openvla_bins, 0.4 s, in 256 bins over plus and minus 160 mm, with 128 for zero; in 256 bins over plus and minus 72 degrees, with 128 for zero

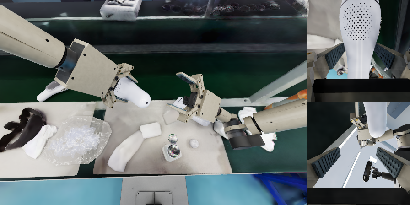R 50 -33 263, -81 -32 -50, -33 94 -7, 76. L -79 -38 343, 34 17 93, 46 -89 -1, 66. Base. Head 0 63. Camera 527, 0 -45 -89

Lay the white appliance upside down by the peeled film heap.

128 128 128 128 128 128 255 120 132 147 133 125 138 85 128 128 128 128 128
